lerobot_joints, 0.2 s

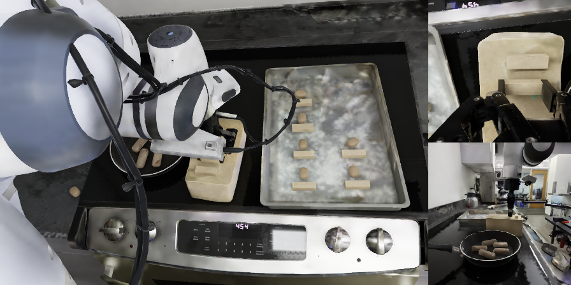R joints 15 16 -14 -138 9 155 0, 502 6 101, 1 0 -100, 11 99 0, 47. Camera -4 -208 872, 56 22 -80, 14 -98 -17
{"j1.pos": 15.4, "j2.pos": 16.1, "j3.pos": -13.7, "j4.pos": -137.7, "j5.pos": 8.7, "j6.pos": 154.6, "j7.pos": -0.3, "grip.pos": 53}

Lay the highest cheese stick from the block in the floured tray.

{"j1.pos": 13.9, "j2.pos": 14.5, "j3.pos": -16.8, "j4.pos": -134.2, "j5.pos": 6.4, "j6.pos": 148.6, "j7.pos": -3.6, "grip.pos": 9}
